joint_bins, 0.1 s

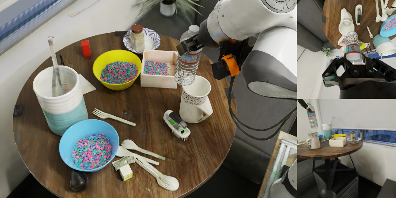R joints -14 -47 18 -137 -8 122 37, 433 4 304, 51 -32 -80, 52 86 -1, 60. Camera 222 640 888, 30 -56 -77, -88 -48 0

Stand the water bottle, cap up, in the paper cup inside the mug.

128 126 127 127 128 127 127 56
